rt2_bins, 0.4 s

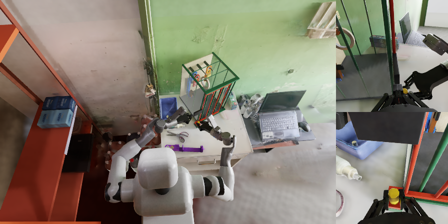R 486 -269 54, 72 56 -42, 61 -79 0, 19. L 483 -206 173, 41 -87 -26, -90 -43 0, 0. Camera -133 -25 1241, 52 -1 -85, -5 -100 -1

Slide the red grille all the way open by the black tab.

0 128 128 132 128 128 128 255 128 128 128 128 128 128 255
